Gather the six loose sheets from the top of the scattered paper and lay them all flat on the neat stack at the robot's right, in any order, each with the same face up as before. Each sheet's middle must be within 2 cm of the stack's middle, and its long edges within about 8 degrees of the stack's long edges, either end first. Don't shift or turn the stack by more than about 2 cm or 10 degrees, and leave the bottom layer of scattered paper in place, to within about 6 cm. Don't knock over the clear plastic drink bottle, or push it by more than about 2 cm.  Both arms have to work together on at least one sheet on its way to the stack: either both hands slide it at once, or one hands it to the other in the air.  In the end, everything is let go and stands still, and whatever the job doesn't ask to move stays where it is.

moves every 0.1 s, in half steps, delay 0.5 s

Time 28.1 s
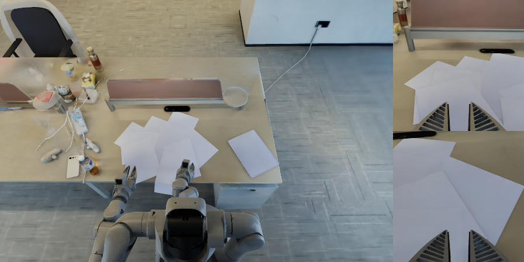C558 R492830398513569571598500482026e513780264 L410798379499547588600500501026e400738221

R504508500
R504504500500500500474
R504504500500500500474
R504502500498500499491
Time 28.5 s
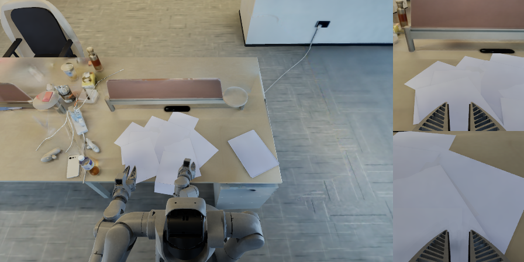C558 R493839404512569571598500482026e513781267 L410798379499547588600500501026e400738221

R504500500500500500493
R502480501500500500493
R503460502500500500493
R500468500
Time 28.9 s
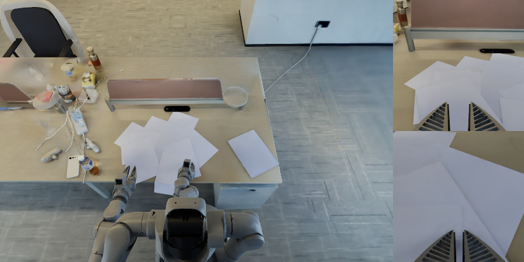C558 R492840403512569571598501483009e513781267 L410798379499547588600500501026e400738221

R499484502e487492499
R499496502e491494499
R495500497
R497500498
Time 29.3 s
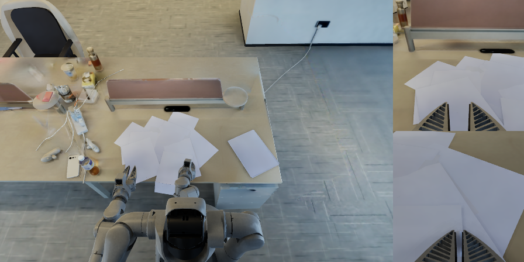C558 R493838403512569571598500483007e513781267 L410798379499547588600500501026e400738221

hold
hold
hold
hold
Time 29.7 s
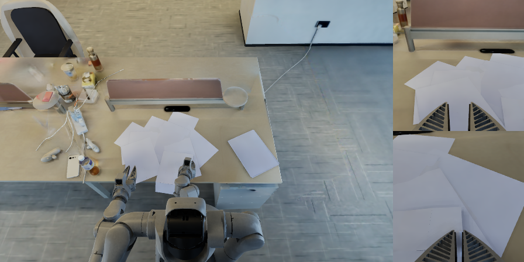C558 R493835404513569571598500482007e511780267 L410798379499547588600500501026e400738221

R529482518500494500493
R560466537500490500493
R580454549501488498493
R574452551503486499493
R583456552503484499493
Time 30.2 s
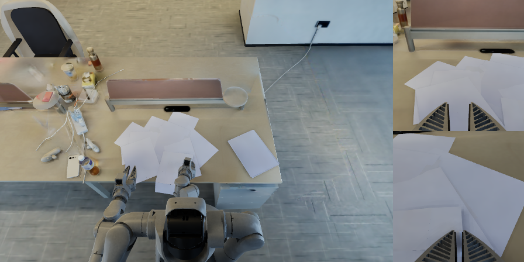C558 R493836404512569571598500483007e512780268 L410798379499547588600500501026e400738221

R592460552503482499493
R605466555503480499493
R632472560500478496493e717546618
R665476567501476494493e750522610
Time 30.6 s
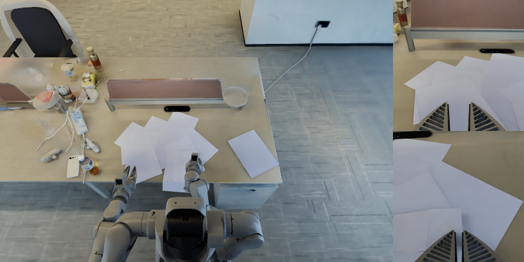C558 R504830410507570571599500489007e516784273 L410798379499547588600500501026e400738221

R693478572501472494493e775490592
R705476575503474492493e778452564
R687482566503474492493e749416532
R666492558503478492493e701398509
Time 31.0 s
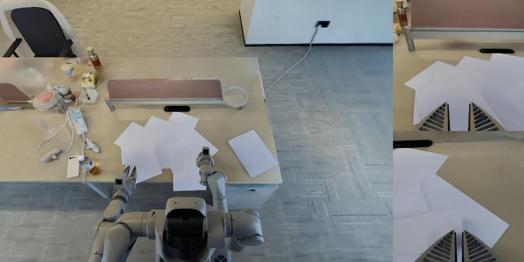C558 R518826418497570572600503501007e538791288 L410798379499547588600500501026e400738221

R659496554501480494493
R656496552503480495493
R653494553503480495493
R643502551502482497493
